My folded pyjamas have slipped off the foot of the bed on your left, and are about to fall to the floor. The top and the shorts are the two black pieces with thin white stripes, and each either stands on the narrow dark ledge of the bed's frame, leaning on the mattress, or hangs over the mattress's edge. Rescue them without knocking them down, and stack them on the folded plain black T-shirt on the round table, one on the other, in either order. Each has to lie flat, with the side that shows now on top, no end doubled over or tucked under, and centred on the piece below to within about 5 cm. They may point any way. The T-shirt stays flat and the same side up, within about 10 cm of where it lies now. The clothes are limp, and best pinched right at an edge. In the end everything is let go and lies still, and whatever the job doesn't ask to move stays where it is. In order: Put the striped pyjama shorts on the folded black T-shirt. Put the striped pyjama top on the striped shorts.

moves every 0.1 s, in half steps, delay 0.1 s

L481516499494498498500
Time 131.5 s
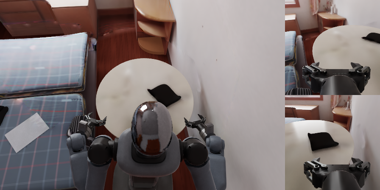C562 R595786368481559579598503521103e591741214 L427786366527553580595501467104e439753221

L461532499486498495500
L431552499478496493493e404490526
L411568499472496491493e373470531
L395586494464494491490
L386592493461492489493
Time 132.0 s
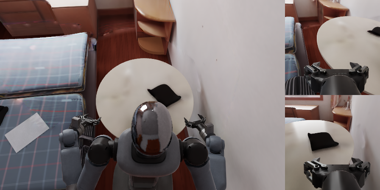C562 R595786368481559579598503521103e591741214 L414797366530564570595488470097e421749227

L383600486460494490492e343394571
L379600485460494490495
L378600487462494491495
L378596490464492491500
L380592491466490489500e422440629
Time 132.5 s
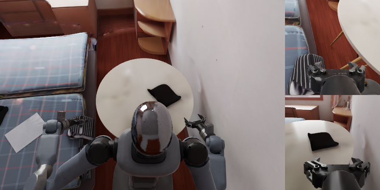C562 R595786368481559579598503521103e591741214 L384823365536582544593468482087e385727251

L376590493464490491500e428432655
L376586490468494496500
L380578491472494497500
L405560494478494496500e511568593
L422546507484492495500e519568589
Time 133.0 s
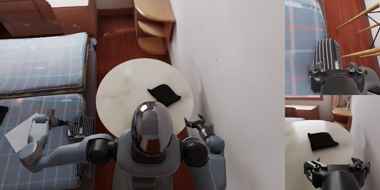C562 R595786368481559579598503521103e591741214 L362842362542588524591459493086e375723279

L452520512493492500500
L478502506
L496500499
hold
hold
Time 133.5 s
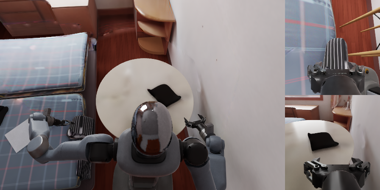C562 R595786368481559579598503521103e591741214 L355846363542588521590457499086e378732289

hold
L502520501
L508542503
L514552505500500497508
L509550504500500497507
L502538507500500500506
L503532502
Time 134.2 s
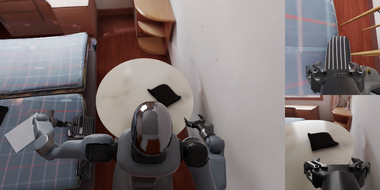C562 R595786368481559579598503521103e591741214 L357858363542588520590457498093e381739294

L502526501
L503526500
L502520501
L500516503
L499508502
